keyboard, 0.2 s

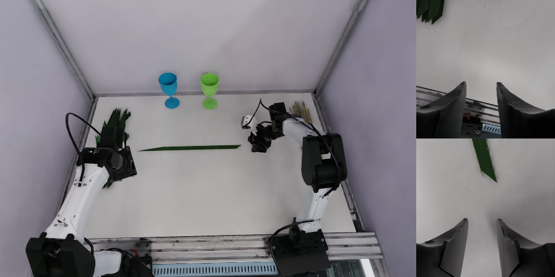R 190 926 569, -60 78 19, 26 -3 97, 35. L -289 805 375, -12 92 39, 94 -2 33, 36. Camera 985, -1 84 55, 100 1 0

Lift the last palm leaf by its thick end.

R> a31 f11 w20 q6 j1 L> d23 r11 s6 j2
